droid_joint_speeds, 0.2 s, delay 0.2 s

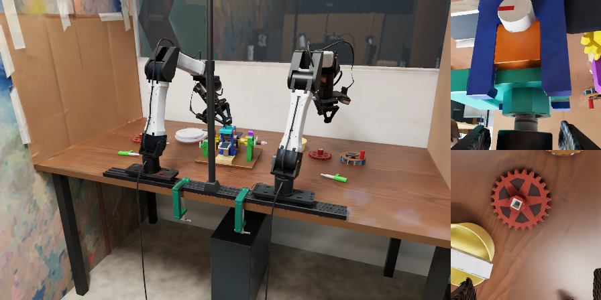R joints -11 113 110 -73 -1 50, 424 -331 205, 23 -4 -97, -86 -47 -19, 67. L joints -14 102 81 -67 44 -95, 299 57 179, -13 -67 -73, 98 -18 -1, 45. Camera -982 -405 575, 88 32 -36, 34 -94 0

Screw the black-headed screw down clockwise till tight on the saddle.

[0.00, 0.00, 0.00, 0.00, 0.00, 0.00, 0.29, 0.13, 0.01, 0.20, -0.32, -0.03, 0.12, 0.52]
